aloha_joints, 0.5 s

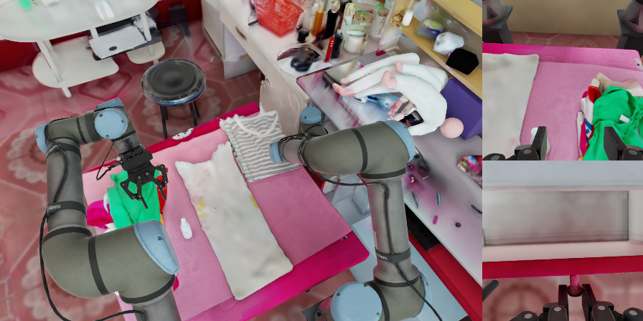R joints -101 -136 -94 -41 88 79, 613 -568 141, -4 -6 -100, -100 -1 4, 16. L joints -97 -128 -56 -129 81 171, 518 65 460, -71 -6 -71, -8 100 0, 55. Camera -106 75 1469, 52 -25 -81, -44 -90 0
[-1.694, -2.233, -0.983, -2.247, 1.410, 2.990, 0.63, -1.759, -2.369, -1.645, -0.717, 1.531, 1.376, 0.19]

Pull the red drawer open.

[-1.694, -2.233, -0.983, -2.247, 1.410, 2.990, 0.63, -1.759, -2.374, -1.618, -0.790, 1.638, 1.383, 0.17]
